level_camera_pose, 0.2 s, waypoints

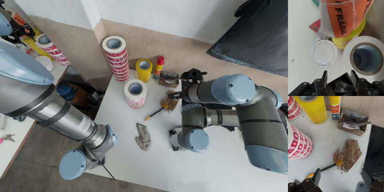R 225 481 208, -5 94 34, 99 0 15, 87. L -696 465 540, -26 94 23, 66 0 75, 55. Camera 751, 6 92 38, 100 -7 0
R556620302495594534599500515087 L326616385474594523566500575055

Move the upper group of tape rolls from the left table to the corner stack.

L322620397474594523566500575054
